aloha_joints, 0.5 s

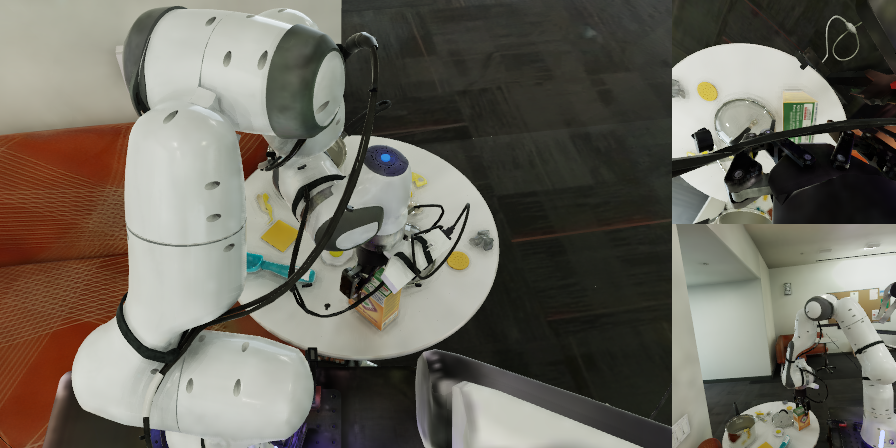R joints -9 26 -16 -146 39 169 -105, 363 -228 99, 1 0 -100, -67 74 -1, 88. Camera -302 -147 1125, 62 -1 -78, -2 -100 0
[-0.155, 0.448, -0.286, -2.546, 0.674, 2.947, -1.836, 1.00]

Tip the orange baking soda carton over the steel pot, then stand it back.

[-0.193, 0.495, -0.245, -2.510, 0.698, 2.962, -1.858, 1.00]
